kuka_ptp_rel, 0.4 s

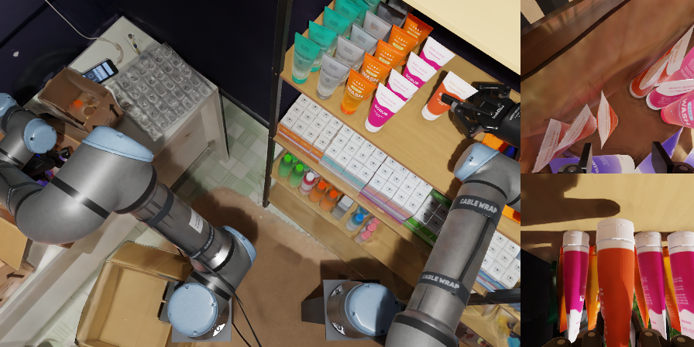R joints -122 -74 -112 -55 156 120, 407 -335 675, 65 67 -35, -72 69 -1, 24. L joints -33 -124 -91 -71 100 -149, 386 649 197, -31 -13 -94, -41 91 0, 55. Camera -12 64 1463, 31 -1 -95, -1 -100 1

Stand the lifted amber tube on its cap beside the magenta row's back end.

R: PTP_REL {A1 0.84, A2 -1.00, A3 -1.26, A4 3.80, A5 -0.41, A6 1.49}
R: GRIP(3.9)
L: PTP_REL {A1 0.48, A2 -0.89, A3 -4.92, A4 7.75, A5 0.15, A6 0.37}
L: GRIP(54.7)
